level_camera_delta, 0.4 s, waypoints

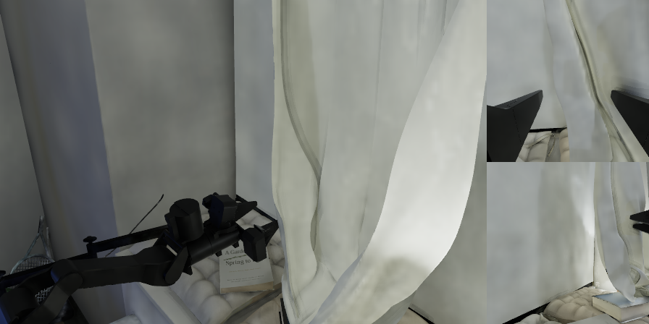R 45 513 831, 84 -13 53, 54 -1 -84, 86. Camera 864, 0 42 91, 100 0 0

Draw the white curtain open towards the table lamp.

R517501481500503499500
